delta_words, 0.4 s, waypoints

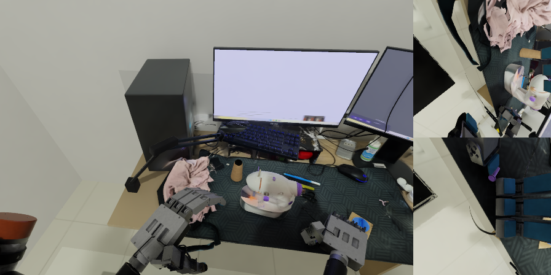R 385 738 284, -7 100 -1, -96 -7 -29, 7, tips -101 -71 132, -84 -88 118, -58 -102 111, -33 -118 108. L -22 589 216, 42 91 0, 10 -5 99, 145, tips -105 36 147, -158 206 126, -127 221 126, -95 235 127. Base. Camera 743, -1 66 75, 100 1 0

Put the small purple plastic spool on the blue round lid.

R right 12 down 1 near 4 ccw 3 open 1t498500500i500500500m500500500r500500500 L right 0 close 1t500500500m500500500r500500500 B500500500
